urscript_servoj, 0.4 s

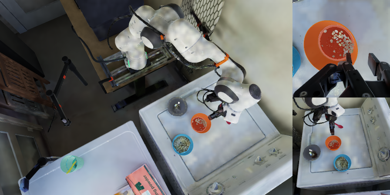R joints 12 23 9 -94 -18 111 28, 624 169 93, -1 -23 -97, 2 97 -23, 35. Camera 636 -267 1158, -26 14 -95, 48 88 0
servoj([0.2100, 0.3960, 0.1574, -1.6358, -0.3107, 1.9342, 0.4888])
rq_move(155)

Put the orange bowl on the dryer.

servoj([0.2071, 0.4051, 0.1500, -1.6699, -0.3145, 1.9796, 0.4914])
rq_move(156)
